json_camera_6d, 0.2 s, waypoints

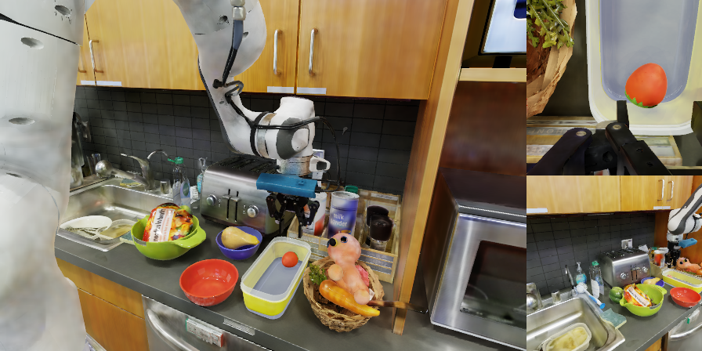R 74 149 761, -1 95 32, -91 -14 39, 49. Camera 502, 2 -95 -32
{"arm": {"position": [0.074, 0.149, 0.761], "rotation": [-0.412, 0.287, -0.865, -0.911, -0.138, 0.388], "gripper": 0.049}}

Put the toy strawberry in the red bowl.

{"arm": {"position": [0.074, 0.188, 0.777], "rotation": [-0.404, 0.284, -0.870, -0.915, -0.147, 0.377], "gripper": 0.049}}
